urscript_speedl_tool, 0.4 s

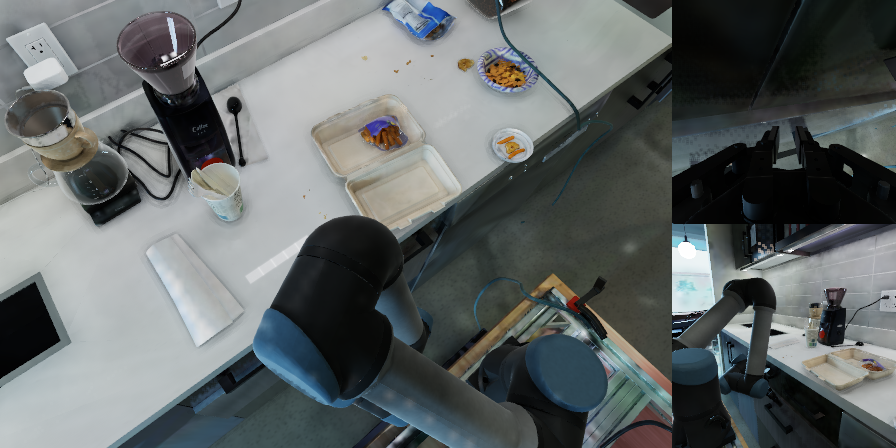R 27 1047 268, 7 76 65, 88 -36 33, 18. Camera 841, 0 90 44, 100 0 0

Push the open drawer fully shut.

speedl(in_tool([0.010, -0.003, 0.008, 0.01, 0.03, 0.02]), a=5)
rq_move(201)
